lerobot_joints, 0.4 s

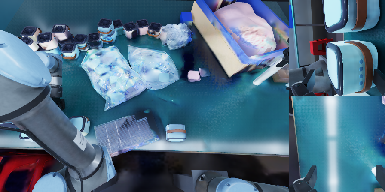R joints -97 -77 -101 -92 90 -98, 379 -479 333, 0 0 -100, 100 0 0, 88. L joints -59 -115 -108 -105 117 -75, 278 453 73, -88 0 -47, 47 0 -88, 88. Camera 78 -3 766, 45 2 -89, 3 -100 -1
{"right_j1.pos": -97.0, "right_j2.pos": -77.2, "right_j3.pos": -100.8, "right_j4.pos": -92.1, "right_j5.pos": 90.3, "right_j6.pos": -97.8, "right_grip.pos": 100, "left_j1.pos": -58.8, "left_j2.pos": -115.5, "left_j3.pos": -108.1, "left_j4.pos": -104.7, "left_j5.pos": 117.3, "left_j6.pos": -75.0, "left_grip.pos": 100}

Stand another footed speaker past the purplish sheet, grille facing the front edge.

{"right_j1.pos": -97.0, "right_j2.pos": -77.2, "right_j3.pos": -100.8, "right_j4.pos": -92.1, "right_j5.pos": 90.3, "right_j6.pos": -97.8, "right_grip.pos": 100, "left_j1.pos": -60.3, "left_j2.pos": -113.8, "left_j3.pos": -97.7, "left_j4.pos": -114.9, "left_j5.pos": 115.7, "left_j6.pos": -72.9, "left_grip.pos": 100}
